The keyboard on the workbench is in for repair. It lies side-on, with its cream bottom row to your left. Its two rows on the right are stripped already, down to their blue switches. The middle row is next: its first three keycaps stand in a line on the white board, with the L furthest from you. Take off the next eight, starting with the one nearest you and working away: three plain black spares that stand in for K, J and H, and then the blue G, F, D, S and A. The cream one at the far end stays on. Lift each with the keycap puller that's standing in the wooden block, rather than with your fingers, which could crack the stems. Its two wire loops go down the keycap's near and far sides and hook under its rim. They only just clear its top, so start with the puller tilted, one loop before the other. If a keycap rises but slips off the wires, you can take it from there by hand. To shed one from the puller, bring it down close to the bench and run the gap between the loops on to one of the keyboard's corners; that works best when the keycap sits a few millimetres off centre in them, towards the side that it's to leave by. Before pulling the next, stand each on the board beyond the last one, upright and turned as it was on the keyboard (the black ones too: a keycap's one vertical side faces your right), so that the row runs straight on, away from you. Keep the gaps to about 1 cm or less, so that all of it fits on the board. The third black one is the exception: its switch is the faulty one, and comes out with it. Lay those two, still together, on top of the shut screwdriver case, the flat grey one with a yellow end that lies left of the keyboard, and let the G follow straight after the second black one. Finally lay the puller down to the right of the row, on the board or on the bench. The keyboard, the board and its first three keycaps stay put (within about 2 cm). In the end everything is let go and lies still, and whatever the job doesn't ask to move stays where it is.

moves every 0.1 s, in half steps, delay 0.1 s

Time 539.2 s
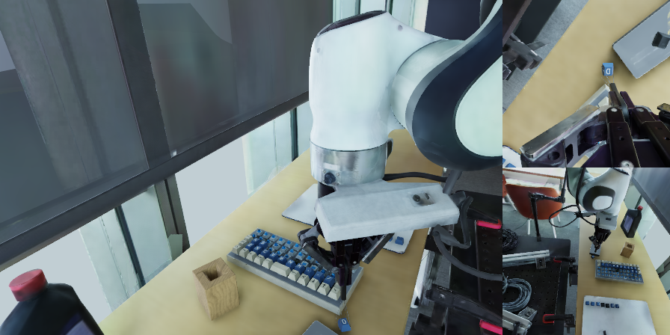C524 R526588338501600500401501488008e602437325

R506506515
R505506518
R503504515
R503502512
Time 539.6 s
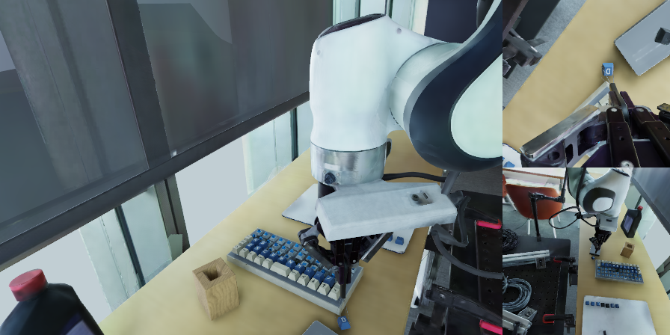C524 R527589340501600500401501488008e602437326

R503502508
R501500504
R501500504
R501500504
hold
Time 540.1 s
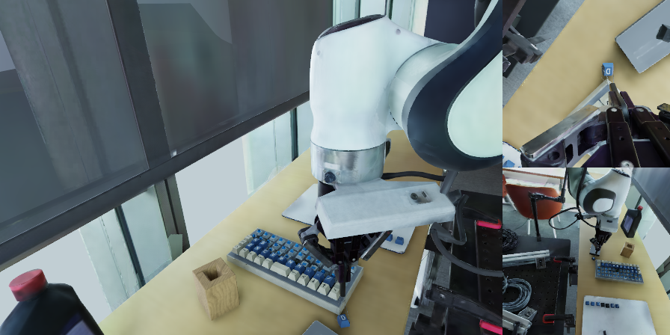C524 R527589341501600500401501488008e602438326

hold
hold
R502500496
R501500494
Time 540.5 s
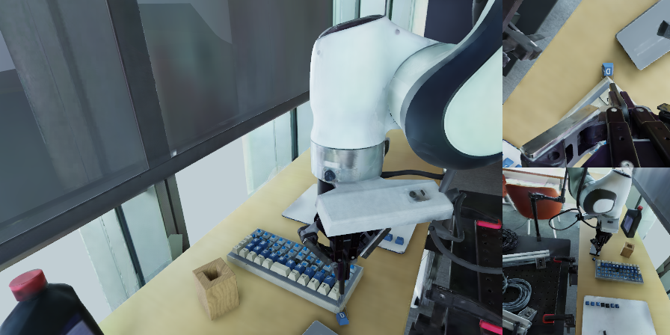C524 R527589342501600500401501487008e602438326

R501500494
R501500494
R502500496
hold
hold
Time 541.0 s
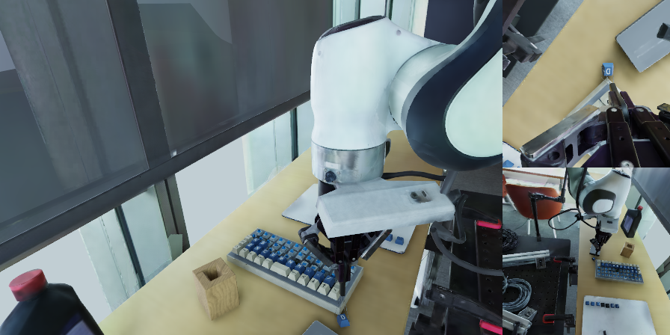C524 R527589341501600500401500487008e602438326

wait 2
R498498504
R497500509
R496500515
R495500518
R495500513
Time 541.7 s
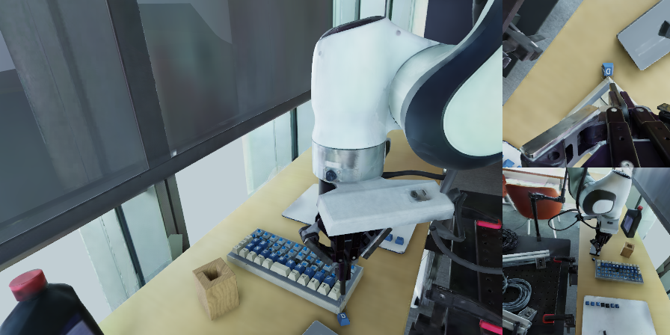C524 R527589342500600500401500487008e602438327

R494500509
R493500505
R492500503
R492500503
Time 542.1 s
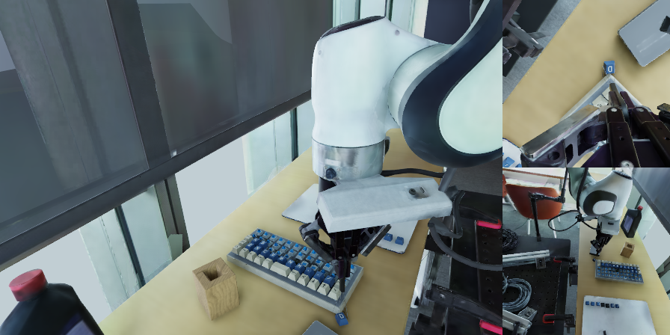C524 R527589343500600500401500487008e602438327

R492500503
R495502503
R497502502
hold
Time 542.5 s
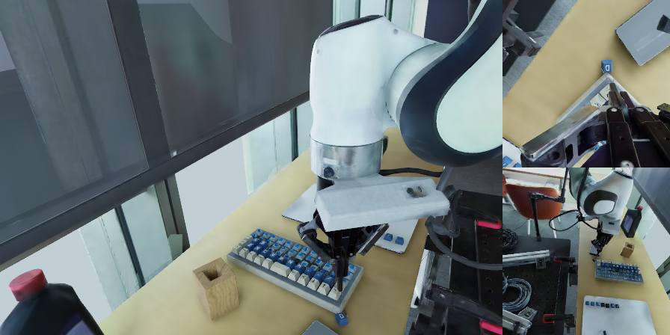C524 R526589343500600500401500487008e602438327

hold
hold
hold
hold
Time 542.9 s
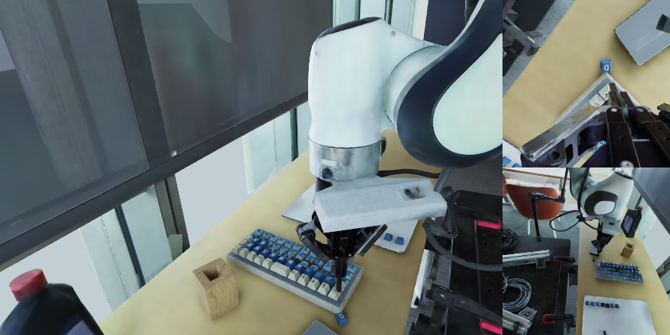C524 R526589344500600500401500488008e602438327

hold
R503484501
R503468501
R500444500
R500422500501498502493
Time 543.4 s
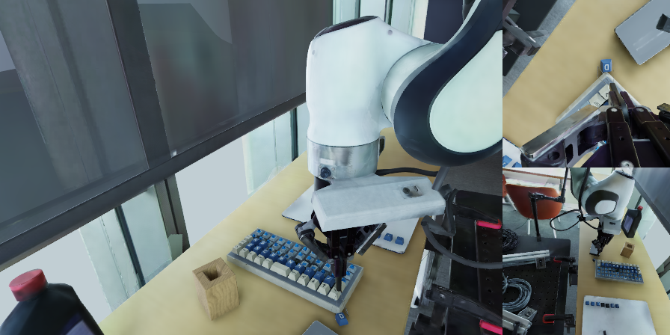C524 R526588344501600500401501487008e602438327

R475416505501490502493
R452420508499482503493
R442436508498480501493
R431452509500478500493
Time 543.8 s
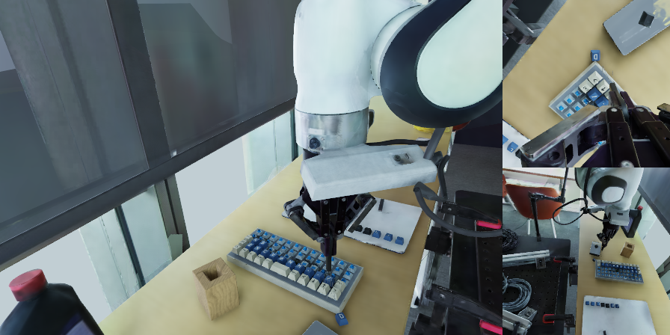C524 R521578345500600500402500482008e606435326

R422466510499476498493
R413474511499472498493
R434488509499480498493
R430492511500478500493
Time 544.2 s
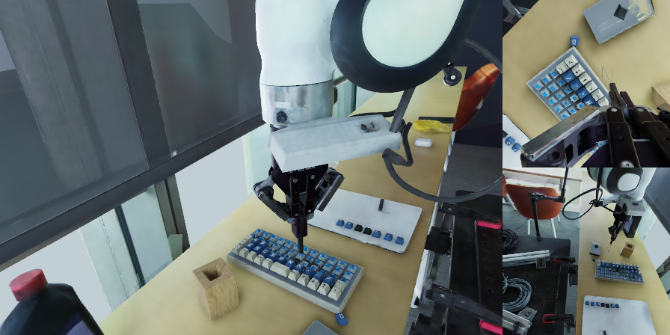C524 R509570347499600499405499469008e603437327

R424492513502476499493
R413486514502474499493
R430488511502480499493
R424492513502480499493
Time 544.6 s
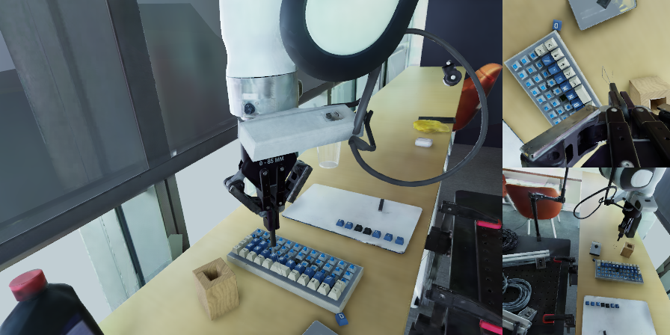C524 R500568349499600499408499460008e599440329

R419494516503480498493
R415494517503480498493
R415502517503484498493
R424510516503490498493
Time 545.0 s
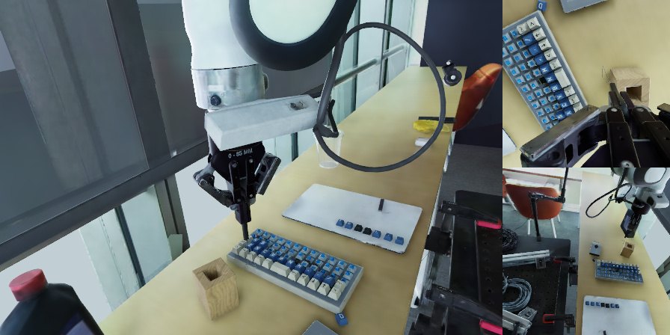C524 R489565351499600498413499451008e594446331

R432516515503494498493
R443516512
R455514509
R466516506
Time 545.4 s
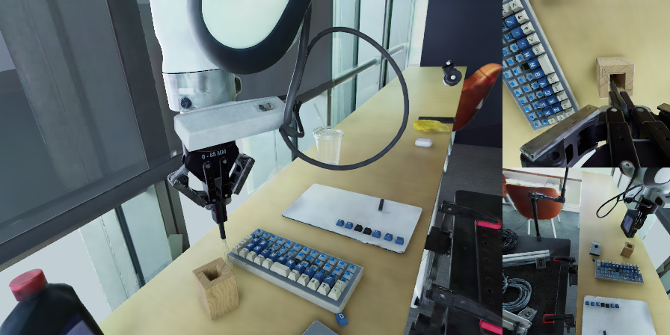C524 R480566353500600498414499449008e588452332

R475516503
R479518502
R481520501
R483520500
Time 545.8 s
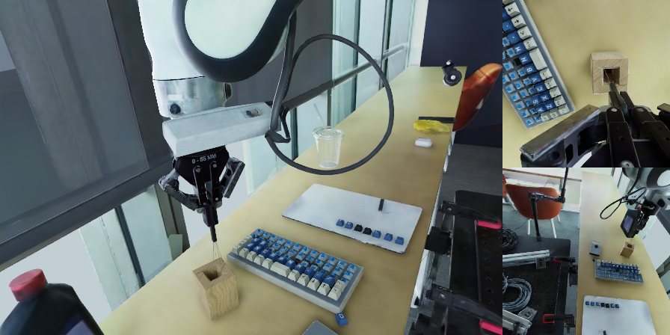C524 R477568354500600498414498449008e586456333

R483520500
R487514499504496499493
R492510498504496499493
R494506499506498498493
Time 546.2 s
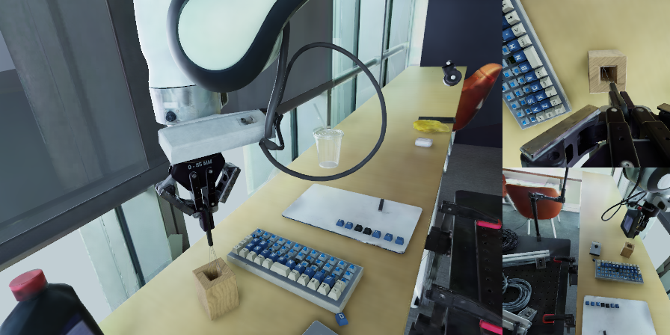C524 R475570354499600497414498449008e584459333

R496502498
R498502497
R498502497
R499504496
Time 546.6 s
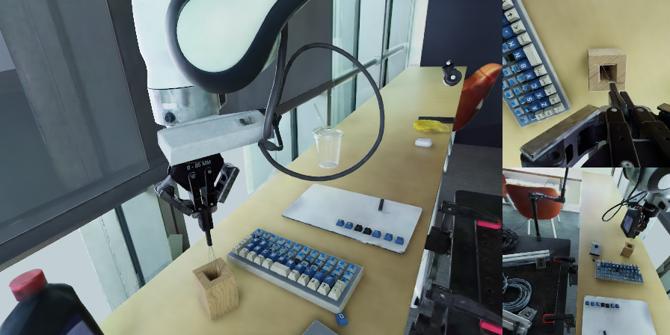C524 R475571354500600498415499448008e584460333

R499504496
R499502496
hold
hold
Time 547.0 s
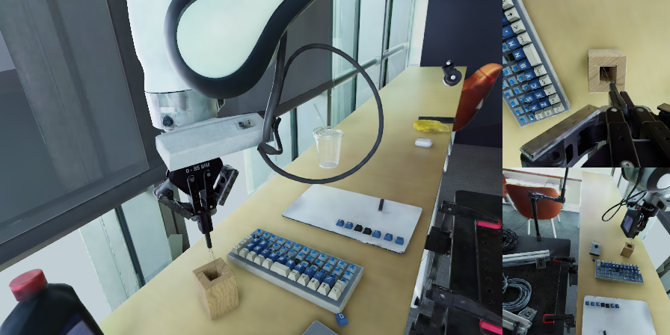C524 R475571353500600500415500447008e584460333

hold
R501500504
hold
hold
hold
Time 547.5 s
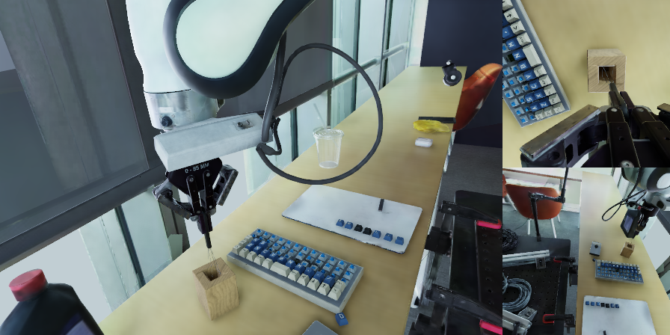C524 R475571353500600500414500448008e583460333

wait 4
R497502502
R493504507
R493504507
R493508505
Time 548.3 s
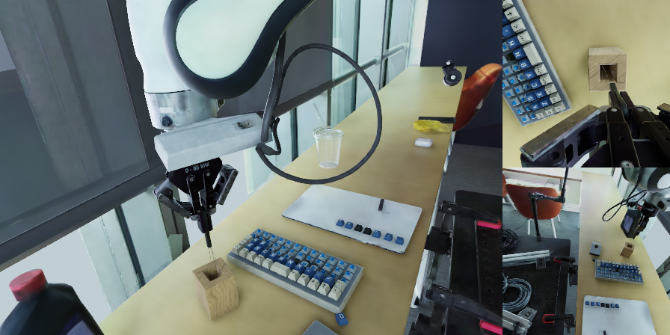C524 R474571354500600500414500448008e583460333

R497510502
R498514501
R498518501
R497516499
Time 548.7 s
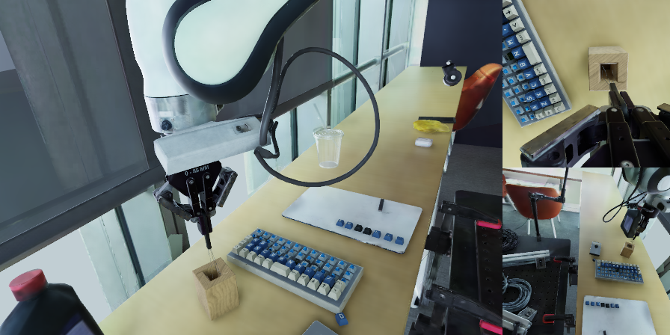C524 R474573355501600500414501449008e583462333

R496518501
R494518502
R494518502
R494520499
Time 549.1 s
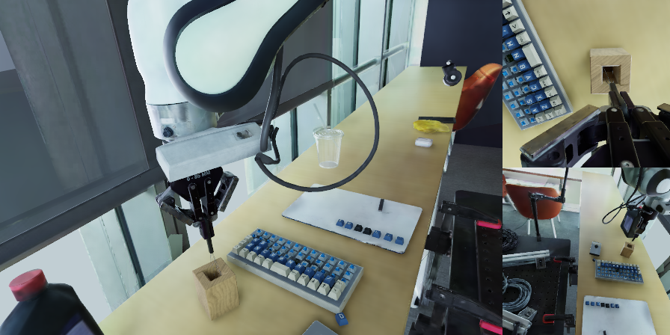C524 R475575355502600500414501449008e582463333

R494522499
R493520500
R492522498
R492522498
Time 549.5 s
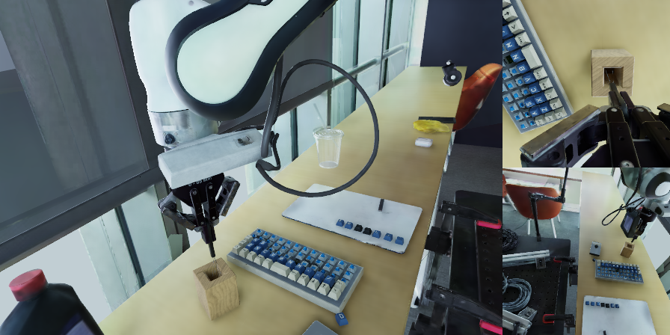C524 R475578355502600500414502449008e581464333

R492522498
R492522498
R493522500
R493520500
